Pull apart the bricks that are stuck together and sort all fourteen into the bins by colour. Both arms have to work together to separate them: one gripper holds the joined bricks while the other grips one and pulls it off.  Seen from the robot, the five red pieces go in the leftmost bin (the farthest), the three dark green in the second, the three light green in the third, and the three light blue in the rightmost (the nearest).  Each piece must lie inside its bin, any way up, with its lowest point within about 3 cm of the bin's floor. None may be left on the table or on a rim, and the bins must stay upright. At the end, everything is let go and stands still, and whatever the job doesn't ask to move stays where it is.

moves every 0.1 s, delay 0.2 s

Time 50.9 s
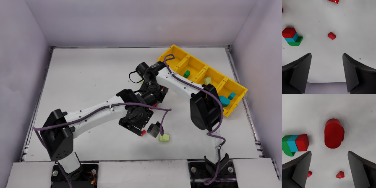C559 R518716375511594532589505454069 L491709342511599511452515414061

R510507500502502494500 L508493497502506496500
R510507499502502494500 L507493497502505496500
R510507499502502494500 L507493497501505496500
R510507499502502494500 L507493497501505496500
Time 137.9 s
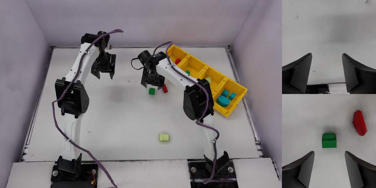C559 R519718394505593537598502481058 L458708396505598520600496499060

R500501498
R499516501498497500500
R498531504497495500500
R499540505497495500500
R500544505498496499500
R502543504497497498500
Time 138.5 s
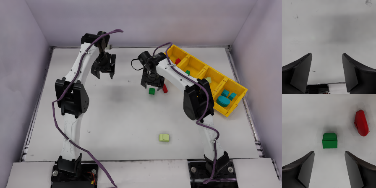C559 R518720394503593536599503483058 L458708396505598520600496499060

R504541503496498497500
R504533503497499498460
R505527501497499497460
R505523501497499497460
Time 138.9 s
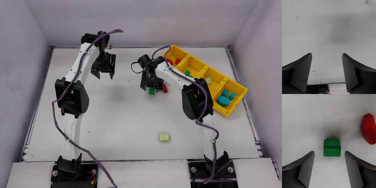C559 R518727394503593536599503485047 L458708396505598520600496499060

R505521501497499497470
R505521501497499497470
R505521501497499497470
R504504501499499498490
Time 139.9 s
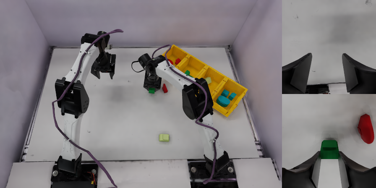C559 R521722395503593535599501488031 L458708396505598520600496499060

R584462541505462492490
R583467542506457490490
R578467543508453489490
R571466545511453488490
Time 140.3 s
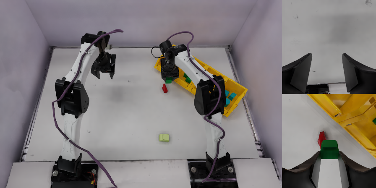C559 R548713407499593536599495514031 L458708396505598520600496499060

R567466545512455487490
R555472539512461488490
R544476535511466489490
R529485527508473492490
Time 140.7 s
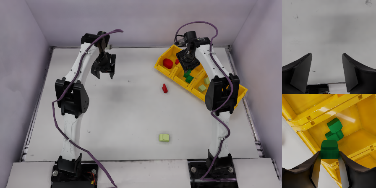C559 R571706418495591542586483548031 L458708396505598520600496499060

R519488523507479494490
R510493518505486496490
R504499513503491498490
R502501511502495500490
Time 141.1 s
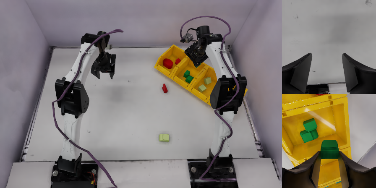C559 R578701423492589545574475562031 L458708396505598520600496499060

R501503510502497500490
R501503510
R501504509
R501504509
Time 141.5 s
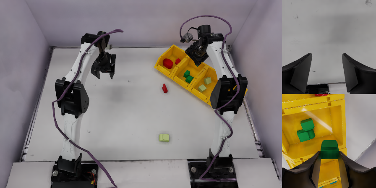C559 R579700423491589546571473565031 L458708396505598520600496499060

R501504509
R501504509
R501504509
R501503508
R501501506
R501499503
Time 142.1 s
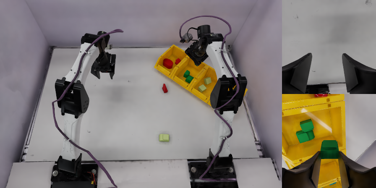C559 R578701424491588546570473566031 L458708396505598520600496499060

R501498502
R500498502
R500498502
R501498501
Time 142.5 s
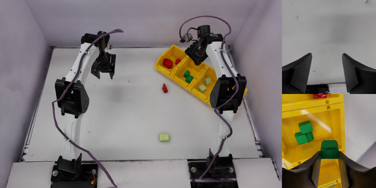C559 R579702425491588546570473566031 L458708396505598520600496499060

R500498501
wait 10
R502511495494504494490
R504521491489508487490
R503534493487508484490
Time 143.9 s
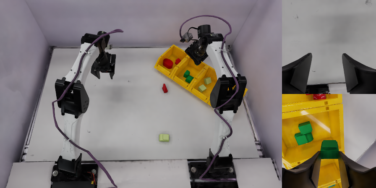C559 R579701426491588547570472566031 L458708396505598520600496499060

R501544491486508483490
R496537491491505488490
R497523494498503493490
R500512494501503496490
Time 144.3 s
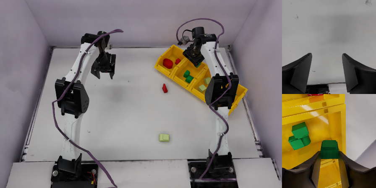C559 R579711428502592540571470564031 L458708396505598520600496499060

R501508494501502497490
R500493498504502497514
R499485500505502497511
R500471493502502497510
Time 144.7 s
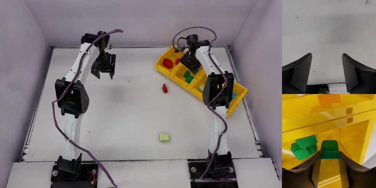C559 R578721426505594535570471566031 L458708396505598520600496499060

R500458486500502497500
R497441482501502498500
R494429479502502498500
R483438465502498500500
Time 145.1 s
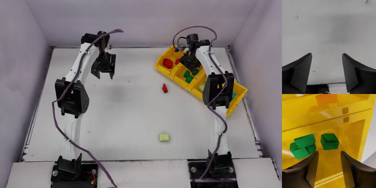C559 R579718426506593536570471565042 L458708396505598520600496499060

R473450453502495502500
R461471430497486503517
R454485423497479505517
R452498419495475506512
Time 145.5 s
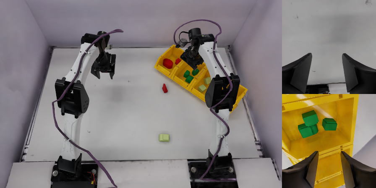C559 R576704417505593536569471566044 L458708396505598520600496499060

R453504418493473507500
R453506419493473507500
R454508417491473506500
R456509413489474505500
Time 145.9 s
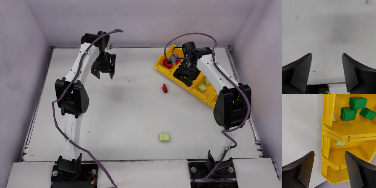C559 R562704389491596527551481584058 L458708396505598520600496499060

R459509410487474504500
R462510408486476503500
R464511405485478501500
R466512406486481500500
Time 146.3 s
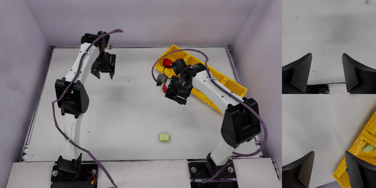C559 R549705368481597517531490595058 L458708396505598520600496499060

R468513408487484499500
R473517422490489499500
R477521436494494498500
R488527456495498497500
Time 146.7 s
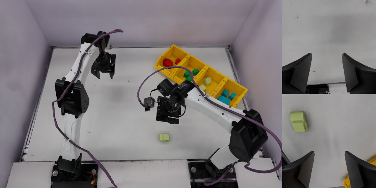C559 R535708344477597503507499600058 L458708396505598520600496499060

R494531471497501497500
R500527485498502497500
R503524491498502497500
R504517493498501497500
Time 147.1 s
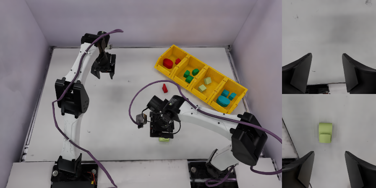C559 R529715331477597497501503600058 L458708396505598520600496499060

R506512492499501497500
R508509491498500497500
R509509490498500496500
R510508489498500496500
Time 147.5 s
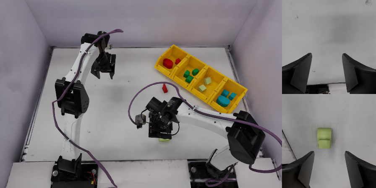C559 R528717332476597498502502600058 L458708396505598520600496499060

R510508489498500496500
R510508489498500495500
R510508489498500495500
R510508489498500495500
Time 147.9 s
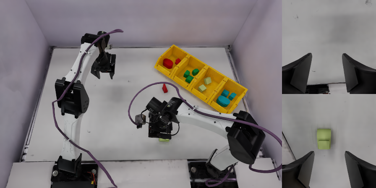C559 R528718332476597498502502600058 L458708396505598520600496499060

R510507489498500496500
R510507489498500496500
R510508489498500495500
R510507489498500495500
R510507489498500495500
R510507490498500495500
R510507490498500496500
R510507490498500496500
R510507490498500495500
R510507490498500495500
R511507490498500495500
R511507490498500495500
R511507490498500495500
R510507490498500495500
R511507490498500495500
R510507491498500496500
R510506491498500496500
R509506492498500496500
R508505493498500496500
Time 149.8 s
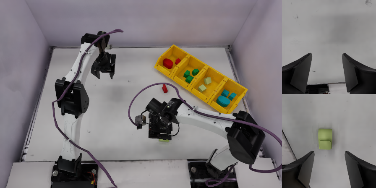C559 R528718331477597498502503600058 L458708396505598520600496499060

R508505493498500496500
R509512490498502496500
R509519488499504495500
R509527487499504495500
R506531490499503495500
R504531494499502496500
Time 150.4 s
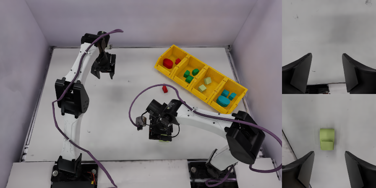C559 R529721330478597497503504600058 L458708396505598520600496499060

R503530496500501497500
R504524496
R506518495500500497500
R505512495500500497460
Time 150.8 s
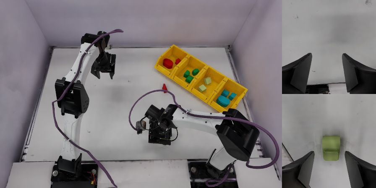C559 R530730328480598496505506600058 L458708396505598520600496499060

R506508495500500497460
R507506494500500497460
R508506494499500496470
R508506494499500497470
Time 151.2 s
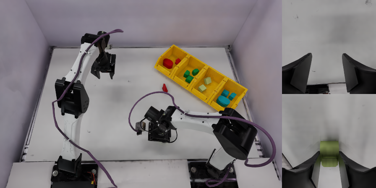C559 R529731329480598496505505600031 L458708396505598520600496499060

R508506494499500497470
R505493497500500499490
R502481501500500500490
R511466509501501501490
R518452516501502502490
R538453533503508506490
